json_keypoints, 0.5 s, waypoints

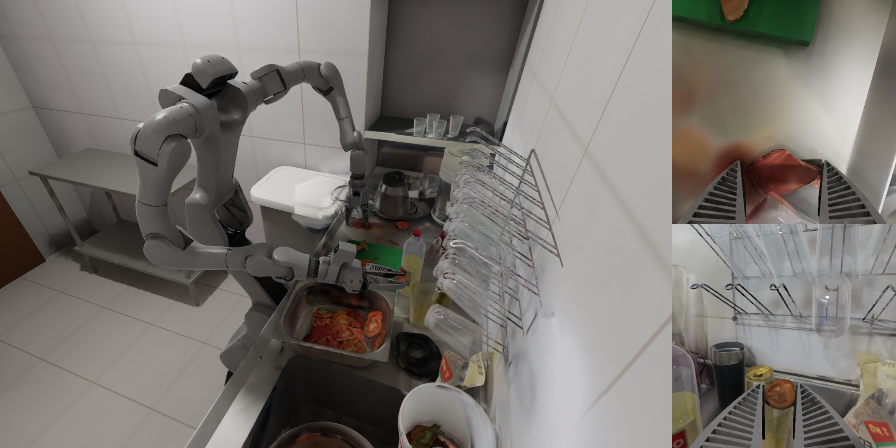R 591 -93 210, 92 33 -18, 34 -94 1, 30. L 312 415 20, 1 1 -100, -97 -22 -1, 78. Camera 656 -802 878, -28 77 -56, 94 34 0
{"right": {"points": [480.1, -132.8, 231.7, 582.5, -69.1, 209.6, 599.6, -116.3, 210.3]}, "left": {"points": [310.9, 414.4, 139.9, 264.3, 404.4, 19.3, 360.1, 426.4, 20.5]}}

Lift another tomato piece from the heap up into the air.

{"right": {"points": [487.6, -146.2, 232.5, 591.6, -86.4, 209.4, 606.6, -129.8, 209.9]}, "left": {"points": [306.7, 414.0, 135.6, 258.1, 403.6, 15.5, 355.1, 426.3, 15.6]}}
